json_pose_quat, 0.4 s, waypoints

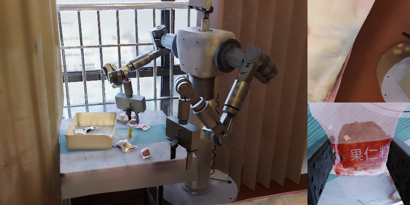R 344 -190 66, -22 -14 -96, 53 -85 0, 40. L 487 422 136, 2 -2 -100, 1 -100 2, 94. Camera 1296 1410 860, -53 -78 -34, -83 56 0
{"right": {"position": [0.344, -0.190, 0.066], "rotation": [0.036, 0.952, 0.275, -0.128], "gripper": 0.040}, "left": {"position": [0.487, 0.422, 0.136], "rotation": [0.008, 1.000, 0.004, 0.012], "gripper": 0.094}}

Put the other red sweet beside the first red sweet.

{"right": {"position": [0.345, -0.190, 0.122], "rotation": [0.037, 0.952, 0.276, -0.128], "gripper": 0.037}, "left": {"position": [0.487, 0.422, 0.135]}}
